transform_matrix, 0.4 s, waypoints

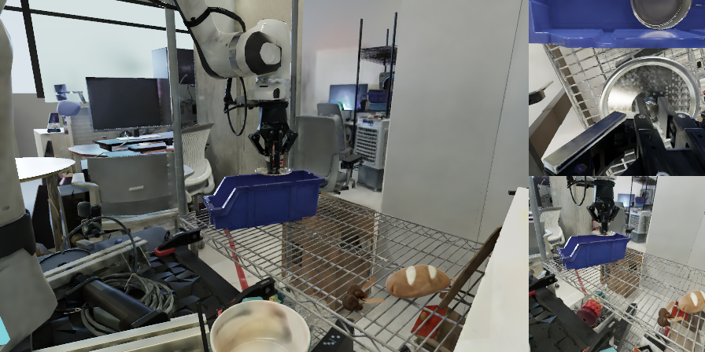R 584 157 168, 2 2 -100, 96 -26 2, 16. Camera 73 -496 352, 57 78 -25, 80 -59 0
matrix: 0.262 0.965 0.020 0.584 0.965 -0.263 0.015 0.157 0.020 0.016 -1.000 0.168; gripper: 0.016

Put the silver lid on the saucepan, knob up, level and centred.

matrix: 0.274 0.962 -0.002 0.657 0.962 -0.274 0.001 0.261 0.001 -0.002 -1.000 0.152; gripper: 0.000
